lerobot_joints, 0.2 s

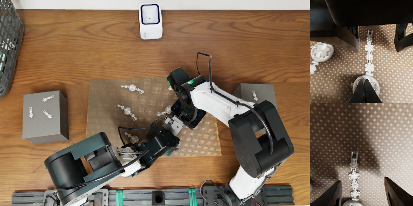R joints 27 105 62 -49 0 68, 263 -111 23, -4 -3 -100, -65 -76 4, 43. L joints -61 104 29 37 -17 -12, 229 -63 23, 61 -51 -60, -65 -76 -2, 2. Camera -8 32 903, 36 -4 -93, -3 -100 3
{"right_j1.pos": 27.4, "right_j2.pos": 105.3, "right_j3.pos": 61.5, "right_j4.pos": -48.8, "right_j5.pos": -0.2, "right_j6.pos": 68.2, "right_grip.pos": 44, "left_j1.pos": -61.3, "left_j2.pos": 104.2, "left_j3.pos": 28.6, "left_j4.pos": 36.6, "left_j5.pos": -16.7, "left_j6.pos": -12.1, "left_grip.pos": 2}

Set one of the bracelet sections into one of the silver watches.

{"right_j1.pos": 26.8, "right_j2.pos": 104.4, "right_j3.pos": 64.1, "right_j4.pos": -50.4, "right_j5.pos": -0.4, "right_j6.pos": 67.8, "right_grip.pos": 45, "left_j1.pos": -60.7, "left_j2.pos": 102.0, "left_j3.pos": 30.2, "left_j4.pos": 35.4, "left_j5.pos": -15.4, "left_j6.pos": -11.3, "left_grip.pos": 2}
